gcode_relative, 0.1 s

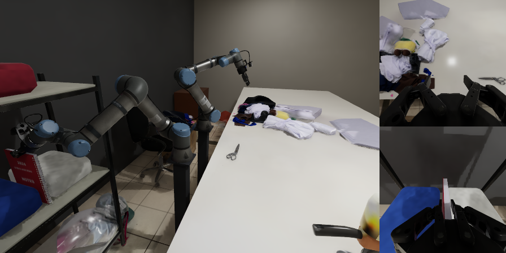R -645 -852 202, -83 3 -55, 0 100 5, 25. L 373 359 420, 48 0 -88, -2 -100 -1, 88. Camera 418 -1400 665, -29 89 -35, 95 31 0

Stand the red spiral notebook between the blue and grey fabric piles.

T1 G91 G1 X-0.3 Y0.0 Z0.1 A-0.1 B0.1 C0.3 S52.6
